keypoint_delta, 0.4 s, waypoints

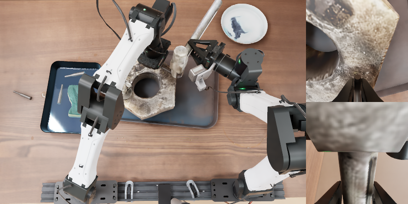R 122 704 401, -80 4 59, -1 -100 6, 31. L 23 793 379, 19 98 -7, 50 -3 87, 8. Camera 913, 0 95 30, 100 -1 0

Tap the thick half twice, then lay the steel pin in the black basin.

R491491514497459499497520493 L500489499498499500506500515
